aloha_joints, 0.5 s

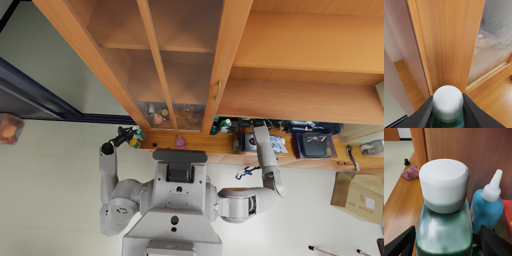R joints -9 -49 17 82 -33 7 81, 517 -287 129, 3 96 -29, 100 -3 0, 68. L joints -32 23 31 -119 18 20 51, 413 389 180, 78 -53 -34, -56 -83 0, 30. Camera 51 -44 1274, 34 2 -94, 6 -100 0
[-0.555, 0.399, 0.535, -2.076, 0.319, 0.357, 0.888, 0.34, -0.149, -0.847, 0.290, 1.437, -0.568, 0.117, 1.406, 0.76]

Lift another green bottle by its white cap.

[-0.647, 0.330, 0.466, -2.335, 0.291, 0.447, 0.823, 0.00, -0.126, -0.927, 0.270, 1.414, -0.639, 0.159, 1.452, 0.80]
